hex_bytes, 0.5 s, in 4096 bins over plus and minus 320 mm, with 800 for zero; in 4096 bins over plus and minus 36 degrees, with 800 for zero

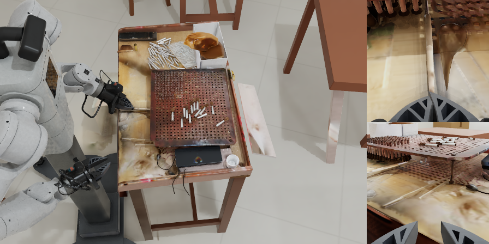R -279 1156 578, 73 21 65, 67 0 -74, 21. L -214 1188 852, 69 72 -2, -3 1 -100, 3. Camera 1203, 0 84 55, 100 0 0

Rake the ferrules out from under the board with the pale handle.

800800800800800800C5C7FE80180385F80B77FFFF
